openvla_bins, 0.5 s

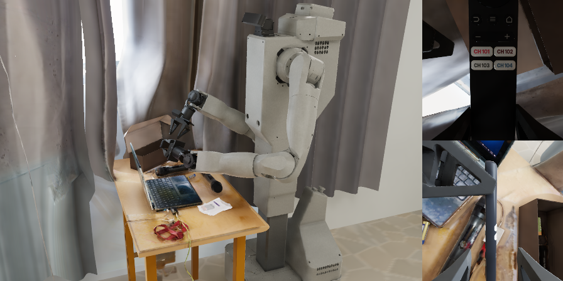R -179 -29 2053, -49 87 -11, -82 -41 41, 44. L -219 20 1993, -65 -35 67, -38 92 11, 40. Camera 874, 0 -94 -34

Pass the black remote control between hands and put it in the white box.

128 128 128 128 128 128 129 128 128 128 128 128 128 0
